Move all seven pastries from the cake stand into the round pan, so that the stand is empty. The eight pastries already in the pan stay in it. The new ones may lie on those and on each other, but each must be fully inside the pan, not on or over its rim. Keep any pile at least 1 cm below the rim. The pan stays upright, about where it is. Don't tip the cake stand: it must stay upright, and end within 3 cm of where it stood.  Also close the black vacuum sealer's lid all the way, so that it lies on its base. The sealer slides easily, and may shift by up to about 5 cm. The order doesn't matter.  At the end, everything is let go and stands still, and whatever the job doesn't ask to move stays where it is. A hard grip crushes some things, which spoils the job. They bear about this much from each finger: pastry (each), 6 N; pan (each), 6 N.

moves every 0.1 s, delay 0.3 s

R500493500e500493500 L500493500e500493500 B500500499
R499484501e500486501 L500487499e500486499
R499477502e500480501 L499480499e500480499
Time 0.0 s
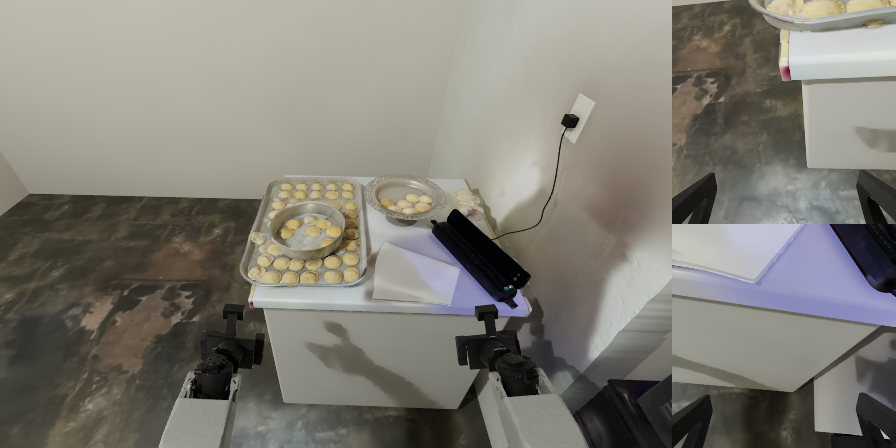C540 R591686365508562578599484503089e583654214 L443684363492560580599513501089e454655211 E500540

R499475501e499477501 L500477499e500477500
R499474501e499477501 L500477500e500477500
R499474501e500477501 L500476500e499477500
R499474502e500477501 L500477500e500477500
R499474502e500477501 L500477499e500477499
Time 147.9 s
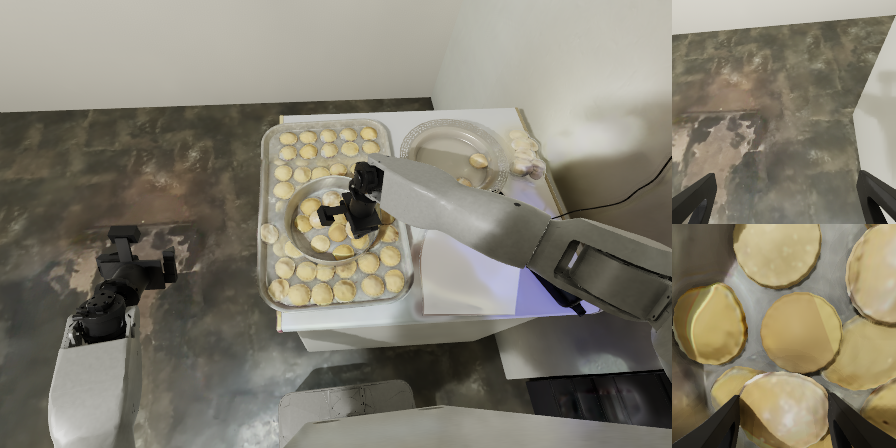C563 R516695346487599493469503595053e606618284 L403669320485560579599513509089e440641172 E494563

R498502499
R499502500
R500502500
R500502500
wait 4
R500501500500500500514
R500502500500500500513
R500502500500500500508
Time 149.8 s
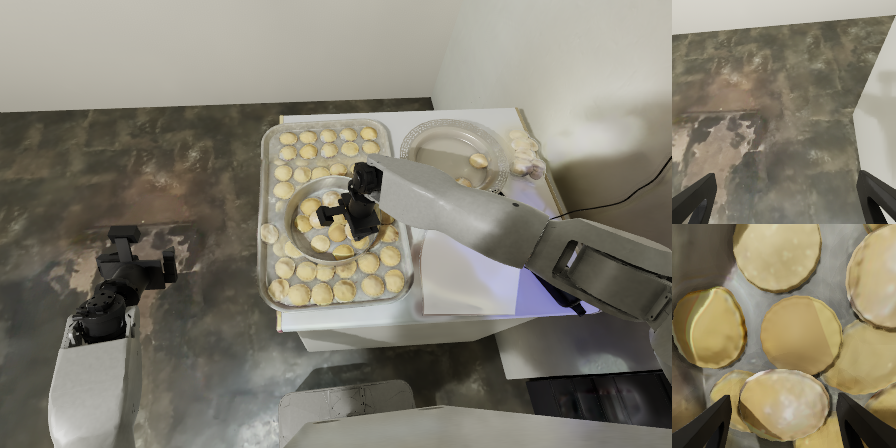C563 R515695346486599492469503595065e606617285 L403669320485560579599513509089e440641172 E494563

R512455512
R523463516501502499500
R533470520500503499500
R548479528500505499495
R560485533501505500495
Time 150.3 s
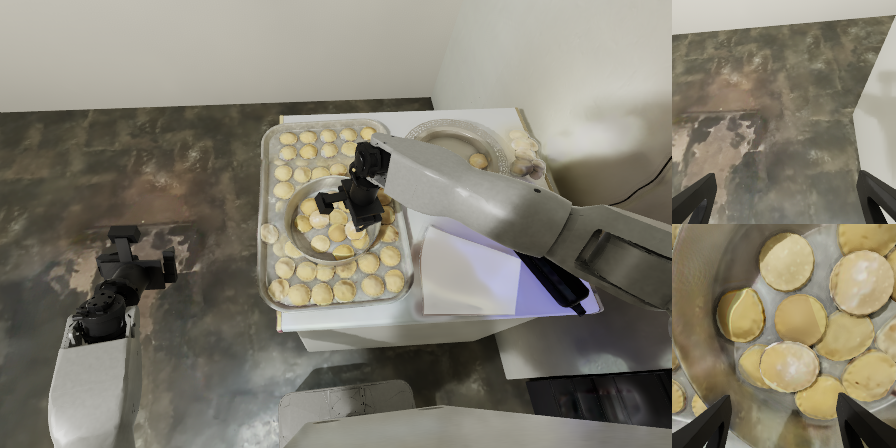C563 R515680345486599491468504595065e610613287 L403669320485560579599513509089e440641172 E494563

R568493536501506499495
R571499536500506498500
R570501536500506499500
R567500536500506500500
R567500536500507499500
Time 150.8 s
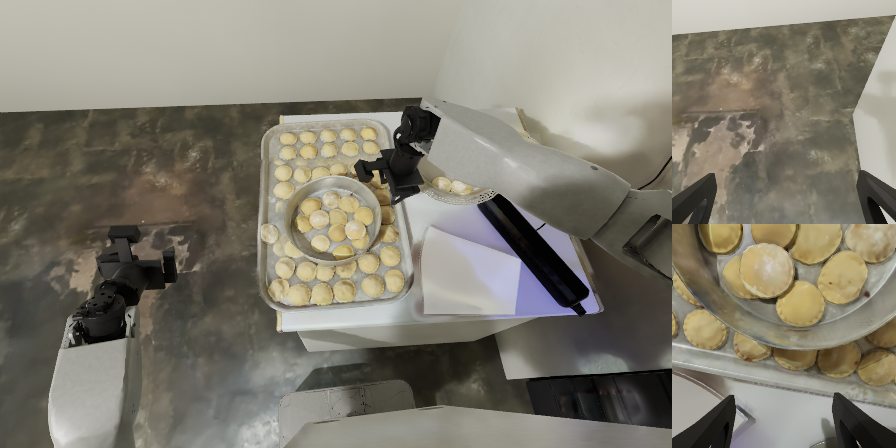C563 R539669359486599493475504597060e623604287 L403669320485560579599513509089e440641172 E494563

R568500537501507499500
R566498536501506500500
R566498535500505500500
R561499532500504499500
R554499530501504499500
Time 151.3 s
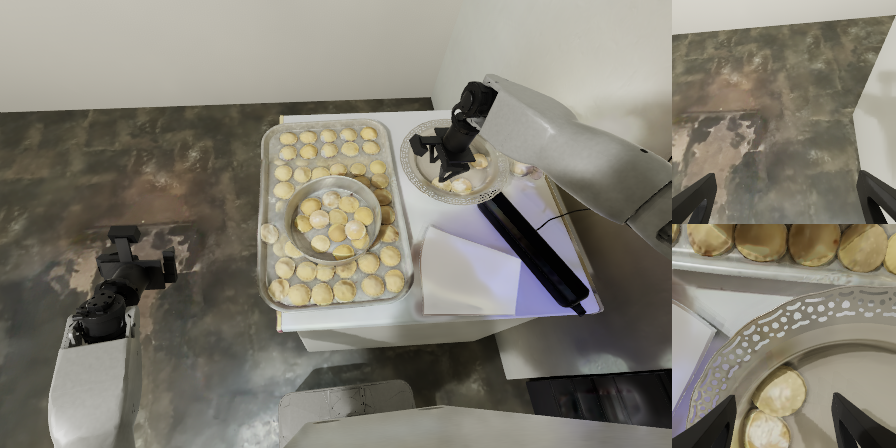C563 R567670374486599493483504598059e630599286 L403669320485560579599513509089e440641172 E494563

R543503525e491499509
R537508522e487502510
R522518514
R510523508
R501520504
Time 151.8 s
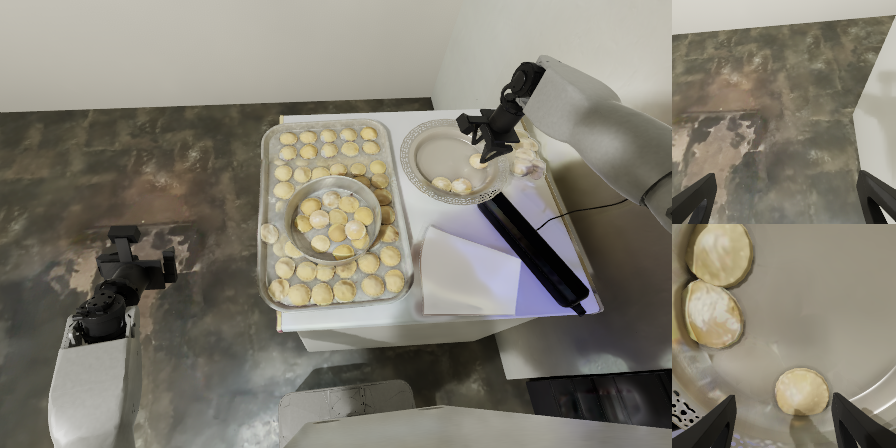C563 R596670390486599495489503599059e630595289 L403669320485560579599513509089e440641172 E494563

R498517502
R499510501
R500506500
R500503500
hold
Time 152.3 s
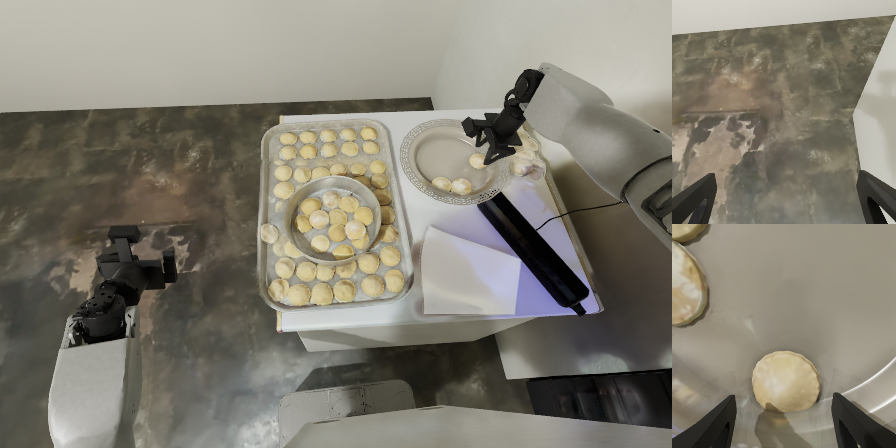C563 R603678394485599496490503599059e624597292 L403669320485560579599513509089e440641172 E494563

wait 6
R500504501
R501507501
R501507501
R500507501
R500507500
R500506500
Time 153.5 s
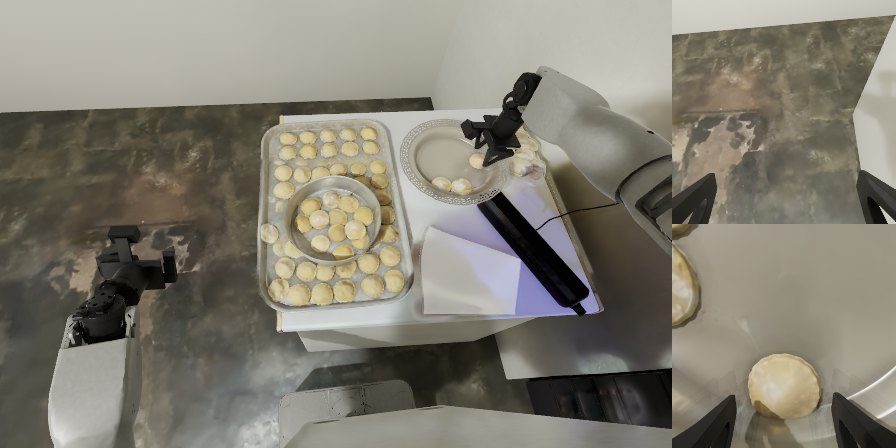C563 R603680394485599496490503599059e623598293 L403669320485560579599513509089e440641172 E494563

R500506500
R500505500
R500504500
R499504500
R500504500
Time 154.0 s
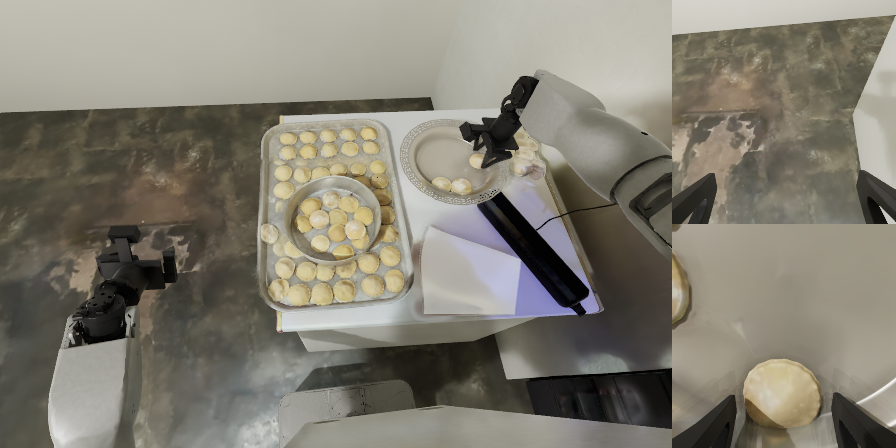C563 R603682395485599496490503599059e621599293 L403669320485560579599513509089e440641172 E494563

R500504500
R500504500
R500504499
R500504500
R500504500
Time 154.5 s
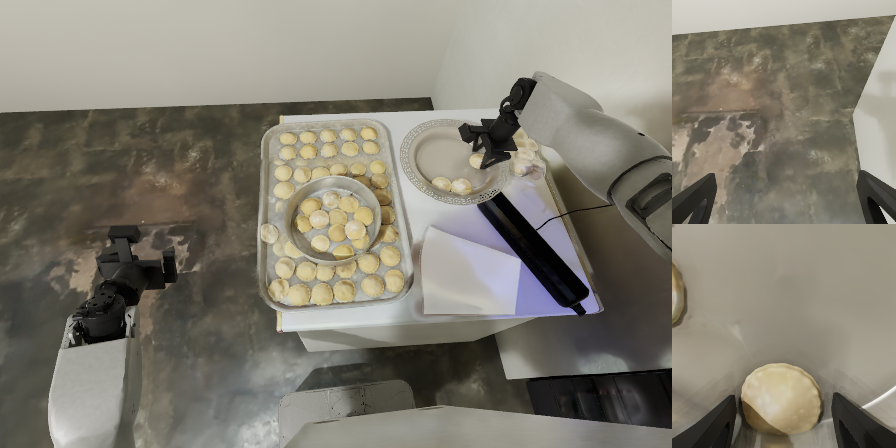C563 R603683395485599496490503599059e620599293 L403669320485560579599513509089e440641172 E494563

R500504499
R500500500
hold
hold
hold
